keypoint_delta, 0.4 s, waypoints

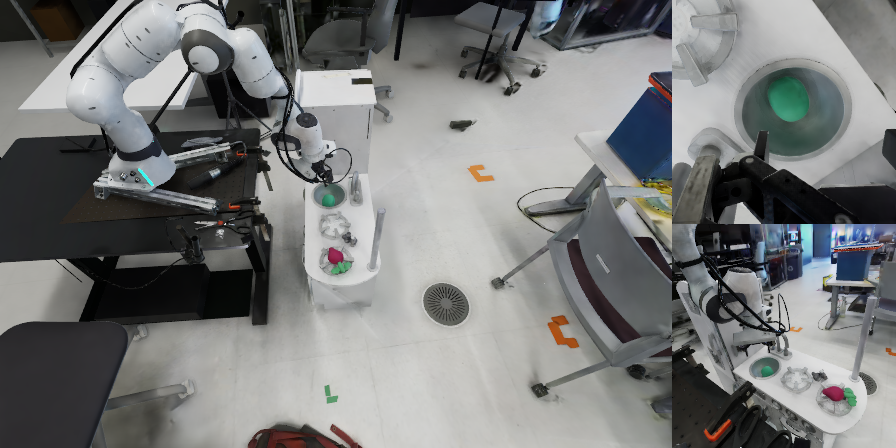R -84 1006 978, 5 99 14, -78 -5 62, 88. Camera 1137, -1 80 60, 100 1 0

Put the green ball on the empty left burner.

R531667526516495509505504494
